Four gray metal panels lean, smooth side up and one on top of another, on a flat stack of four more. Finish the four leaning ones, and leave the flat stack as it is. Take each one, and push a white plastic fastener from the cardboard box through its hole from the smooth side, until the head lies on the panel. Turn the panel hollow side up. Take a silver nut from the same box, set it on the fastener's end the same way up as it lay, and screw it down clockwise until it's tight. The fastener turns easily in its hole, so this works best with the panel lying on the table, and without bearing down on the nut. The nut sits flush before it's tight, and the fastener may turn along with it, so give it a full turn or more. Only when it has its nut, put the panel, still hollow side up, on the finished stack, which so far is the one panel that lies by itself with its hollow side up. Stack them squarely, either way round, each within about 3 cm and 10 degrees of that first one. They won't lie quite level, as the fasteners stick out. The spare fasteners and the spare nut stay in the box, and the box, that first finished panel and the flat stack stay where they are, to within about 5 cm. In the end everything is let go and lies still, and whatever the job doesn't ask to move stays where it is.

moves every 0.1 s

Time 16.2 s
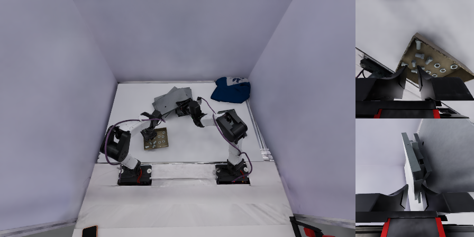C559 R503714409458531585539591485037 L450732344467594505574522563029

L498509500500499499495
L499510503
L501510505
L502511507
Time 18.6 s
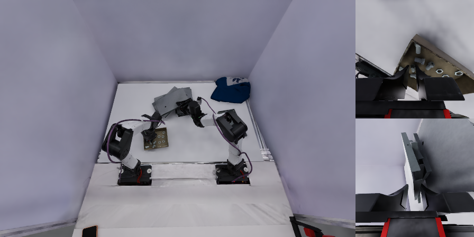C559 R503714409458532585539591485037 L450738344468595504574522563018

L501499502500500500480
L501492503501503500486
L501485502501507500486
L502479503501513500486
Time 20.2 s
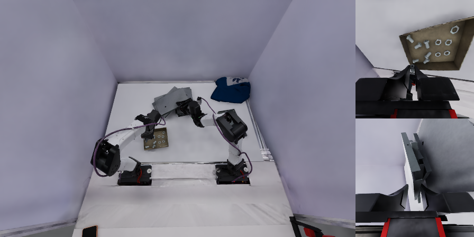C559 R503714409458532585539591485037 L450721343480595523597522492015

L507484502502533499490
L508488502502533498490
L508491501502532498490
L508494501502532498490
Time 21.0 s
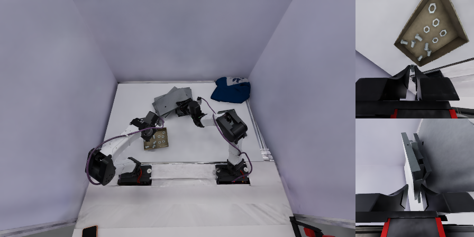C559 R503714409458532585539591485037 L450718342496596528577521440015

L510499503503533497490
L509501503503533497490
L509503503503532497490
L509506503503532496490
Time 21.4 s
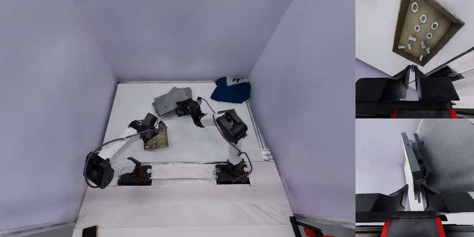C559 R503714409458532585539591485037 L451719341505596527556519419015

L509508504502532496490
L509511504503532496490
L510512505503533496490
L511514504503533495490
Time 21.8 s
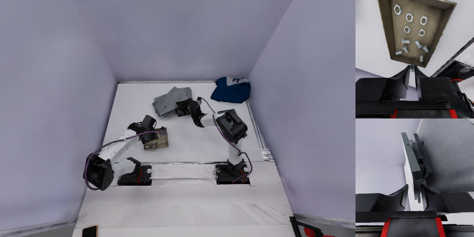C559 R503714409458532585539591485037 L451723341513597522531517406015

L511514505504532495490
L512515505504532494490
L512515505504533494490
L512515505504532494490
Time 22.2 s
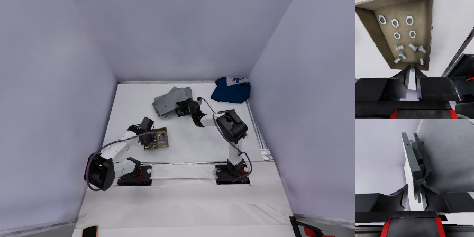C559 R503714409458532585539591485037 L451729340520597517504516401015

L512515505504532495490
L512517504503530495490
L512517503502529495490
L511516503502523495490
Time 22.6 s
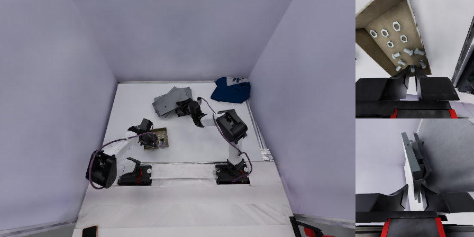C559 R503714409458532585539591485037 L452734340525596510479516404015

L511516503502518495490
L510510503503512495490
L509505503502508495490
L509501504502504495514
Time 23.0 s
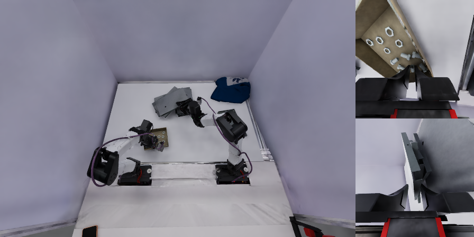C559 R503714409458532585539591485037 L452737340527596508468517407015

L508500503502503496511
L508500502501502496510
L507500501501501496500
L506500500500501497500
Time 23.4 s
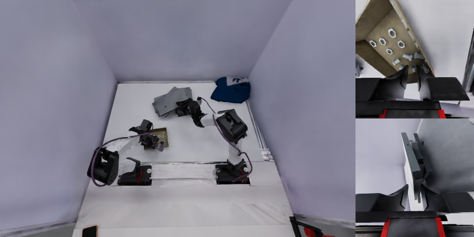C559 R503714409458532585539591485037 L453737341529595509467518407026

L504501499
L503488499498500503500
L501476499496499509500
L501473499493498515500
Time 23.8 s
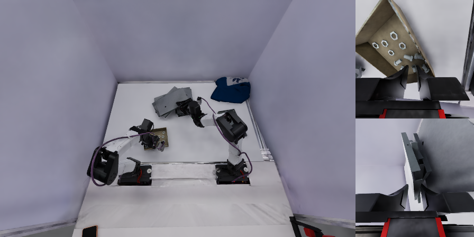C559 R503714409458532585539591485037 L455735342528596507465517408026

L499476500492496520500
L493491495492494520500
L488501492493494519500
L487503494495494516500
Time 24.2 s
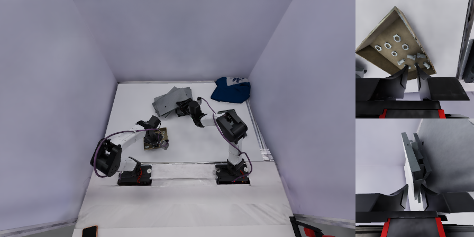C559 R503714409458532585539591485037 L457733341515599500464505407026

L490502498497495514500
L493500502498495512500
L495497503500496509500
L496494504501497507500
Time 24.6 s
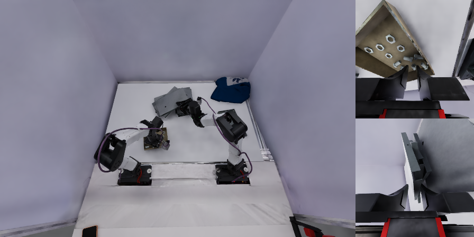C559 R503714409458532585539591485037 L456735341507600496466499406026

L496493503502498505500
L497492503502498505500
L497492503501498505500
L497492503501498504500
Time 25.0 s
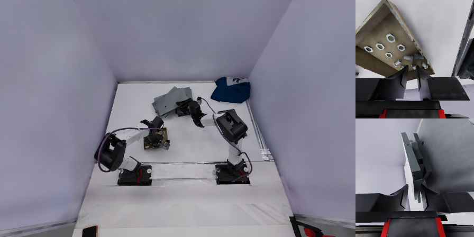C559 R503714409458532585539591485037 L455734341505600497466499406026

L497494502501498503500
L496497500
L497499498
hold
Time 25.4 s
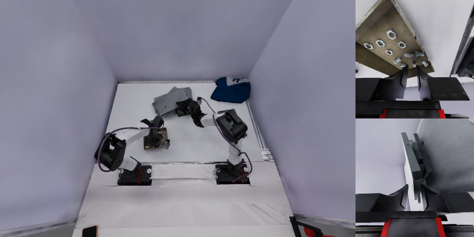C559 R503714409458532585539591485037 L454733341502600498468499405026

hold
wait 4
L500502500500498500500
L500504499500496500500
L499507499500496500500
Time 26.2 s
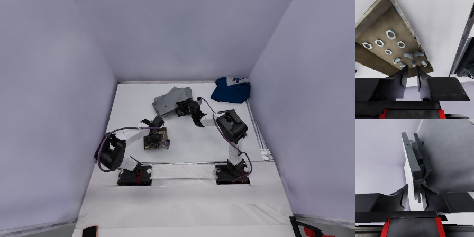C559 R503714409458532585539591485037 L454733341502600498469498405026

L499510499500496500500
L498512498
L498515497
L497517496
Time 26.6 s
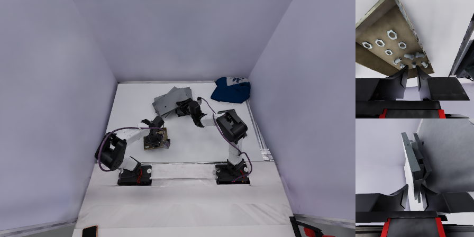C559 R503714409458532585539591485037 L454735341502600498471499404026

L497517496
L498514497
L498511497
L498508497
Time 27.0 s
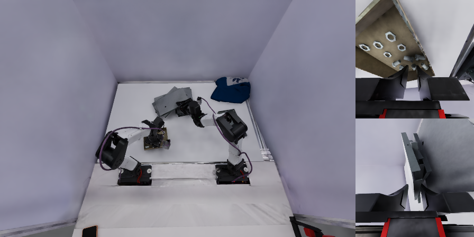C559 R503714409458532585539591485037 L455736341503600498472499404026

L497508496
L497508496
L497508496
L497507496
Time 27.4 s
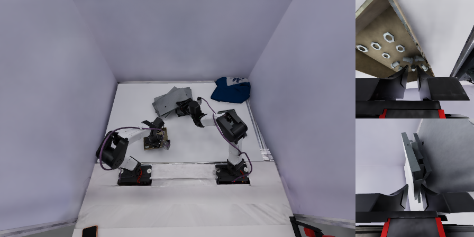C559 R503714409458532585539591485037 L454738341502600497472498404026

L498504498
hold
hold
hold
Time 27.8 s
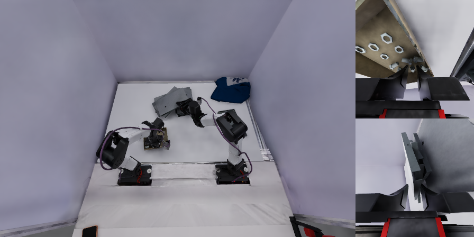C559 R503714409458532585539591485037 L454738340502600497472498404026

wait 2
R499497500500500500493
R498494500500500500493
R498494500500500500465
R498495500500500500469
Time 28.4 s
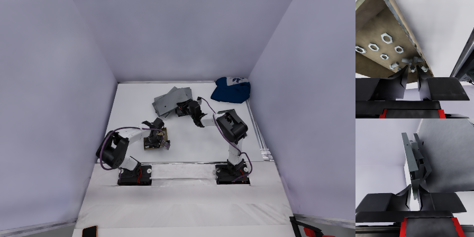C559 R503713409458531585539591486017 L454738340502600497472498404026

R498496501501500501481
R499502501499501499485
R499503501499501499485
R499503501499501499485
R500503501
R500503502
R501503502
R501503502
R497492501
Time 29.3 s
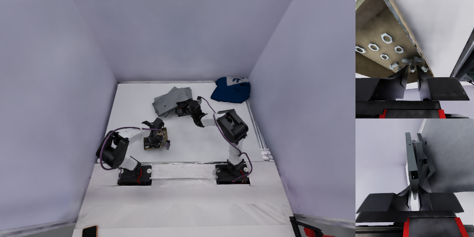C559 R502712409457530585538592487016 L454738340502600497472498404026

R494482501
R492473500
R492466499
R493462496499501499487
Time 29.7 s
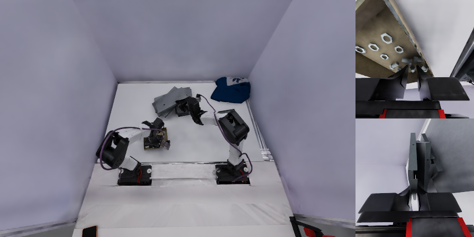C559 R500707410459533585540590484013 L454738340502600497472498404026

R493457494499501500488
R501448489497502499488
R507441485495502498490
R511440485495503499490
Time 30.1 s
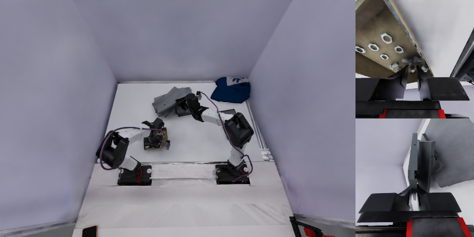C559 R502700407464544582547585476012 L454738340502600497472498404026

R515438484494503499490
R516437484493504499490 L499501500
R517436483492504500490 L499501500500499500500
R522438481490506499490 L499501500500499500494
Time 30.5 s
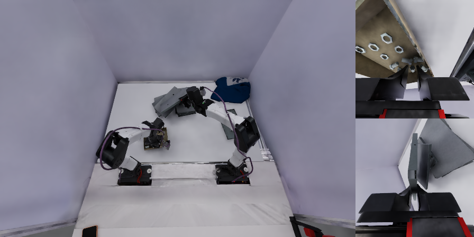C559 R507689402471557577554576464012 L454738340502600497472498404025

R526442477489507498490 L499501499500499500494
R522455481491506499490 L499501499500499500495
R525466478489507498490 L499501499500499500480
R529474476487507496490 L500500501500500500480
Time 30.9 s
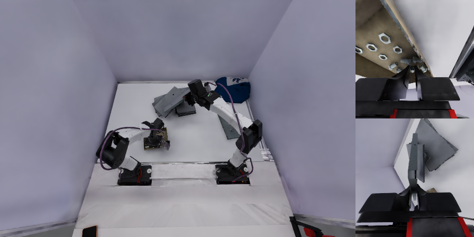C559 R514679395478569569558566452012 L454739340502600497472497404015

R533479476485508495490 L501485502500499500486
R534483478485509494490 L503470503501499500486
R527492484488508496490 L504466505502499499485
R525509484487508495490 L511459510504496497490
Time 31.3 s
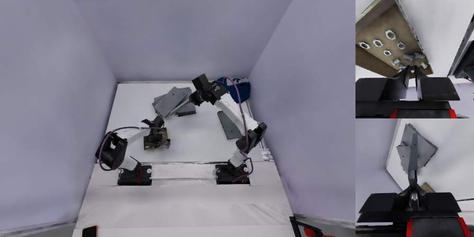C559 R523674387488579560560554441012 L454734341502600498474498404015

R523522485485508494490 L514457512505493497490
R520523488487507494490 L515461511504492497490
R521526488487508494490 L519459513505492497490
R522527488487508494490 L520459512505491497490
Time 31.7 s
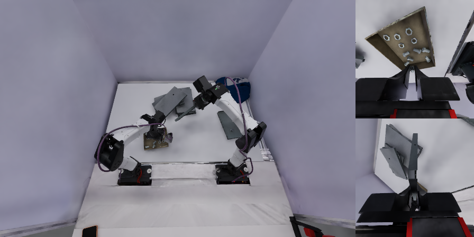C559 R531680381498588548561539431012 L459723346505600503481504402015

R521527489488508495490 L519462511504492497490
R515522493491506496490 L522463513505490497490
R507515497495505499490 L524466514504489497490
R501508502498503501490 L526466515505488496490
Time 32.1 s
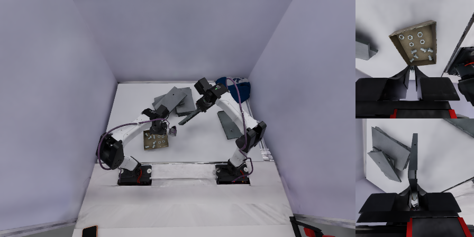C559 R535684378505591540560530426012 L465713351508599509491510401015

R499507504499503501490 L519474511502473495490
R499507504499503501490 L510484505498457493490
R499507504499503502490 L504491500495444492490
R499506504 L502494499494437491490
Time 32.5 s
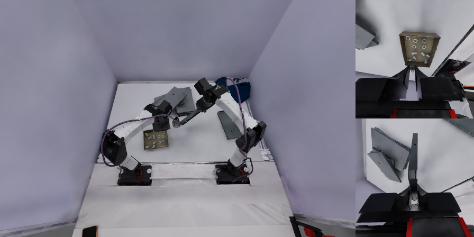C559 R536685378505592540559529425012 L469710352509599511527508404015

R498505504 L502493501494433491490
R496502504 L504492502494432490490
R495500503 L505492502494431489490
R496499502 L506492502494431489490
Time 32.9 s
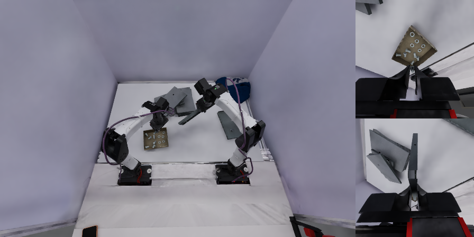C559 R536686379506592539558529424012 L468710352508599511580500440015

R497499501 L507491502494431489490
R498499500 L508491502495431488490
L518483510498446488490
L528474518503460488490
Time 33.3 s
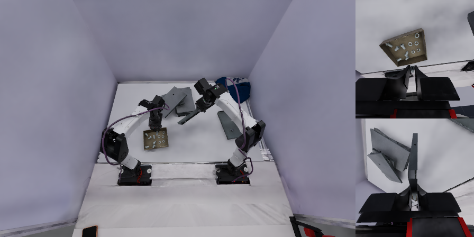C559 R535686379504592539557530424012 L469709353508599511600492496015

L531470521506474489490
L535467526508480489490
L537469524507484489490
L534473522506487491490
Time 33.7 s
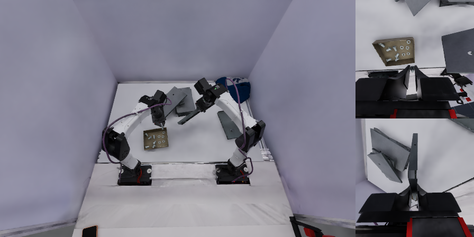C559 R535686379504592539557530424012 L477702360513597520597483517015

L535472523507487490490
L536471524508486490490
L533473522507488490490
L534472524508488490490
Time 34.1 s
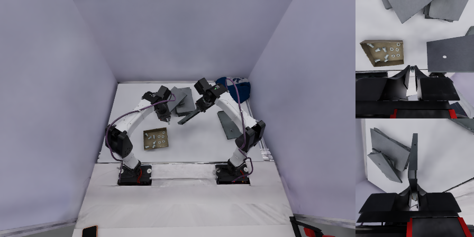C559 R535686379504592539557530424012 L486696365518595525593475528015

L532474525509488490490
L532474525509488490490
L526478521509491492490
L523479521508492493490
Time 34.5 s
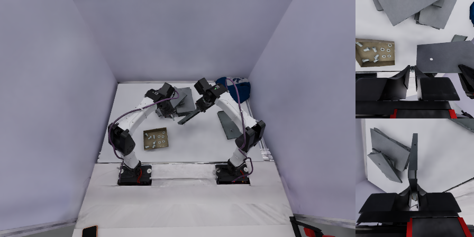C559 R535686379504592539557530424012 L492692370521593530588469537015

L521480520508494493490
L521480520509494494490
L520481517509495494490
L518482516509496494490
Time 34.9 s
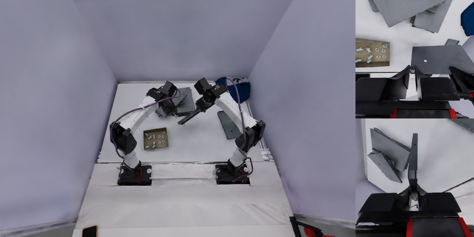C559 R535686379504592539557530424012 L496691373522592533584465541015

L517482516508497494490
L517482516508497495490
L517482516508497495490
L517482515508497495490
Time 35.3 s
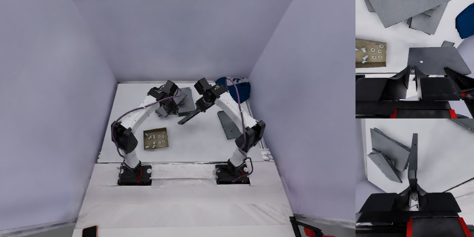C559 R535686379504592539557530424012 L498690375522591535582463544015

L514483513508498496490
L512484512508499496490
L510485510508500497490
L510486509507501497490
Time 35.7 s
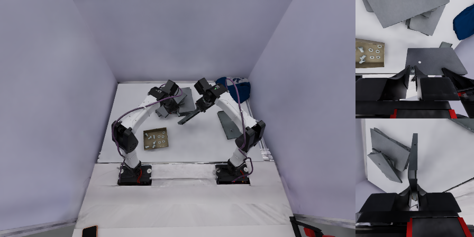C559 R535686379504592539557530424012 L499689376523590536581462545015

L510486509507501497490
L510486508507501497490
L509487508506501497490
L506491506505501498490
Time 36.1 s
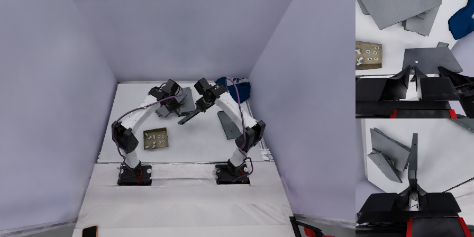C559 R535686379504592539557530424012 L501686377525588540580458543015

L502495504
hold
hold
hold
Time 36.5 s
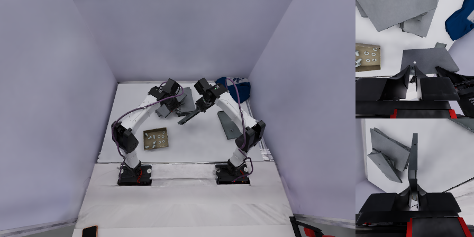C559 R535686379504592539558530424012 L501686378525587542580457542015

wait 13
L502507502499500500490
L505514505498500499490
R499500501 L508520508
R498499502 L511525511497500498490
R497499504 L513528513497500498490
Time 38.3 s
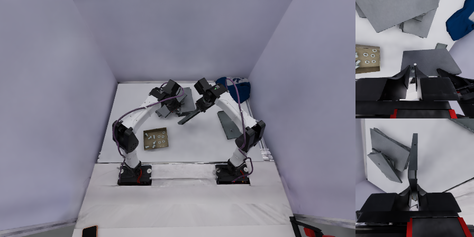C559 R535686379504592539558530424012 L502689379525587542580457542015

R496498505 L514531514496500498490
R495498506 L513529514496499498490
R495499507 L513525513497499497490
R495501507 L511522511497499497490
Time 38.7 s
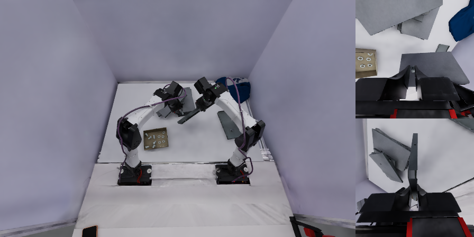C559 R535685379504592540557530424012 L505696382526588540580458542015

R495502506 L509519510497499497490
R495501506 L508517509497498497490
R495501506 L507517508497498498490
R495500507 L504513506497498498490
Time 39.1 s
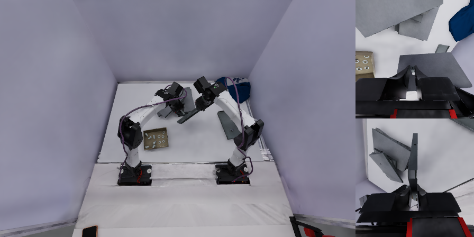C559 R534685380504592539557530424012 L507698384527588539580457541015

R494500508 L502510504497498498490
R495500506 L501507502497498498490
R496501505 L500505500497498499490
R497502503 L500505501497498499490
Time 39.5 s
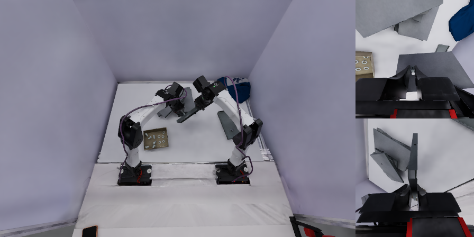C559 R533684381504592539557530424012 L507699384528588539580456541015

R497501503 L500505501497498499490
R497501503 L500505501497498499490
R497501503 L500505501497498499490
R497502503 L500505501497498499490
R498502503 L500504501497498499490
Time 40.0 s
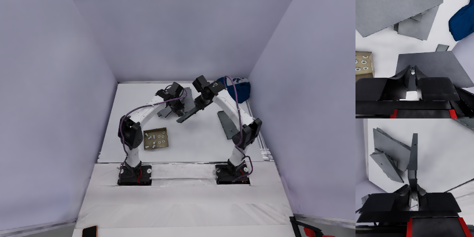C559 R533685382504592539558530424012 L508699384528588539580456542015

R499500502 L500504501498498499490
L500504500
L500502500
hold
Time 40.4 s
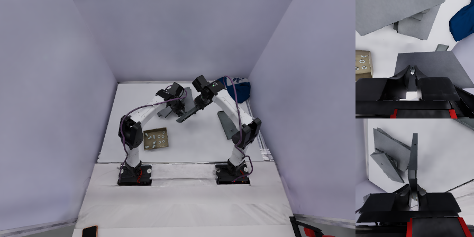C559 R533685382504592539558530424012 L508699383528588538579456543015

hold
hold
hold
hold
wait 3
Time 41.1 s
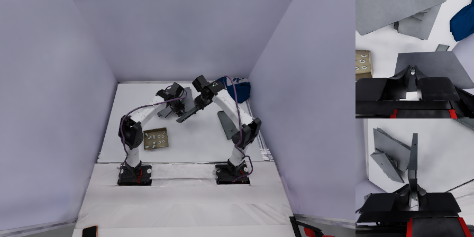C559 R533685382504592539558530424012 L508700383528588537579457544015

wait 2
L499497500
L499495498
L499496498
L499496499
L499496499
L499496498
L499495498
L499496498
L499496499
L499496498
L499496499
L499496499
L499496499
L499496499
L499496499
L500496500
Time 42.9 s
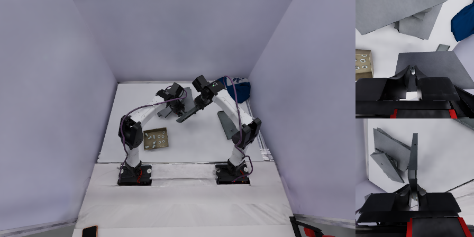C559 R533685382504592539558530424012 L508700383528589537579457544015

L500496500
L500496500
L500496500
L500497500
hold
